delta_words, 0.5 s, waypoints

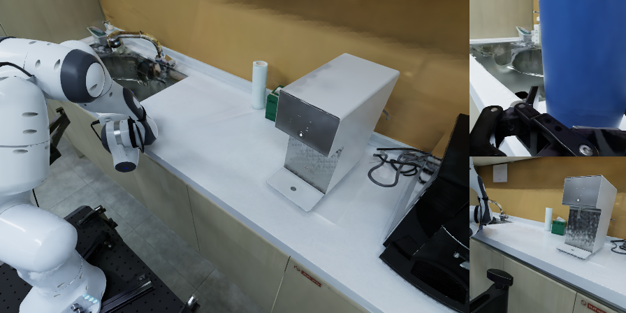R -460 687 960, -25 0 97, 97 0 25, 83. Camera 751, 0 71 70, 100 0 0

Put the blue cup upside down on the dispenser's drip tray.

R right 1 down 16 tipaway 0 open 1
